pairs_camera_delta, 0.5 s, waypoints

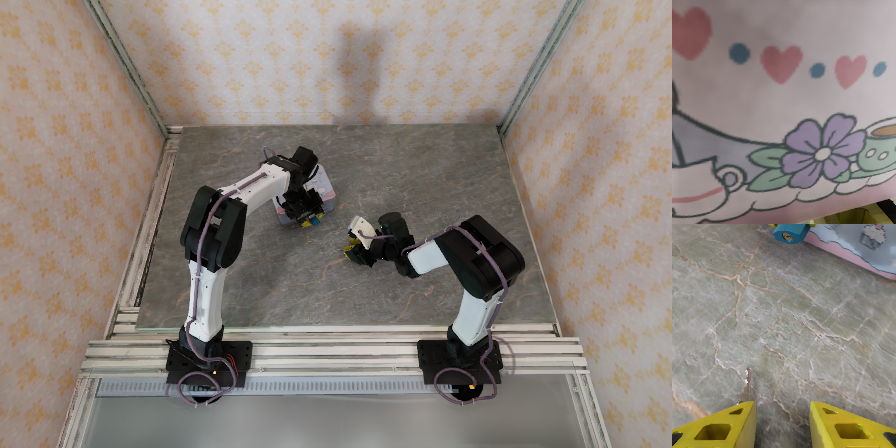R 41 61 1047, -72 -5 70, 49 -74 46, 25. L -65 -16 1057, 29 45 84, 87 -49 -4, 23. Camera 963, 1 -49 -87

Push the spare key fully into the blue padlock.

R: position x=-11 y=+6 z=+8 rotation rx=+2.3 ry=-2.1 rz=-1.9 grip=-1 | L: position x=+0 y=+0 z=+0 grip=-23
